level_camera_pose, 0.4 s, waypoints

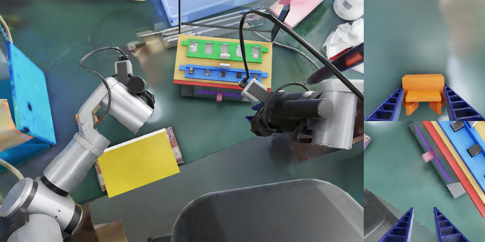R 184 796 218, -38 88 28, 59 0 81, 30. L -142 896 285, -5 93 37, 99 0 16, 56. Camera 919, 0 97 24, 100 0 0
R546699305462588528559500581030 L465724321495593537599500516056

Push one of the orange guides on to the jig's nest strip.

L472718318499593537600500503040
